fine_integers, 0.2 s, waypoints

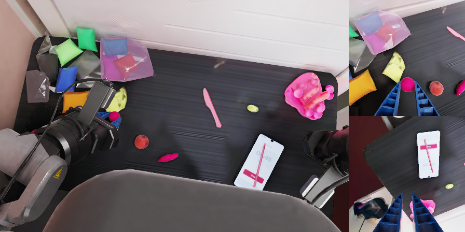R 270 -292 132, 2 4 -100, 44 90 4, 16. L 294 153 70, 52 -28 -81, -36 -93 9, 25. Camera 140 -14 941, 20 3 -98, 16 -99 0
27005,-29203,13200,7076,30508,623,1645,29355,15323,6975,27769,-4711,8624,2499

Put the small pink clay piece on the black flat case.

27002,-29181,13195,7062,30511,639,1778,27740,21488,7380,28604,-1575,9056,12
